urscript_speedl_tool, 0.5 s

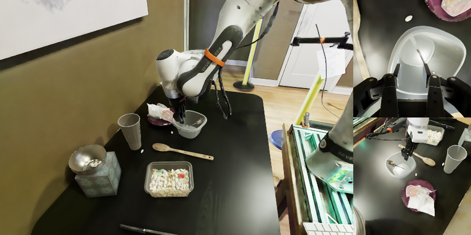R 12 518 678, 18 97 16, 25 -21 95, 40. Camera 641, -2 60 80, 100 4 0

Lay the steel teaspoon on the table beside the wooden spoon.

speedl(in_tool([-0.019, 0.062, 0.062, 0.09, -0.18, -0.64]), a=5)
rq_move(142)
